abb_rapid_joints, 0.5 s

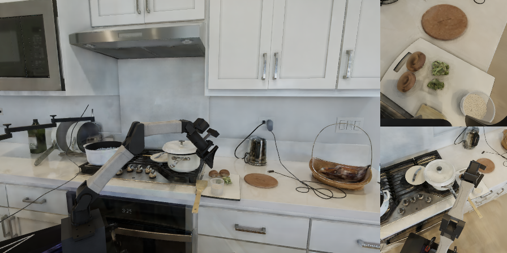R joints -3 138 138 -48 9 9, 587 -46 131, 64 -18 -74, -27 -96 1, 66. Camera -25 -814 497, 54 83 -17, 84 -54 1
MoveAbsJ [-2.6,137.7,137.6,-48.4,8.8,9.3], vmax, fine, tool0;
g_MoveTo 65.8;

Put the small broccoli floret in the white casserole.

MoveAbsJ [0.2,150.6,136.8,-27.2,18.7,14.7], vmax, fine, tool0;
g_MoveTo 57.9;
